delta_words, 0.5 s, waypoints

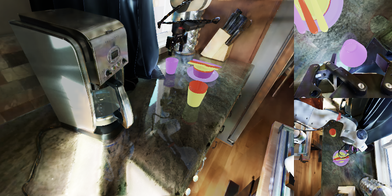R 169 292 802, 1 100 2, -75 2 -66, 87. Camera 420, 1 61 79, 100 -2 0

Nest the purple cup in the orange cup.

R left 10 down 12 away 12 tipnear 1 ccw 2 open 1
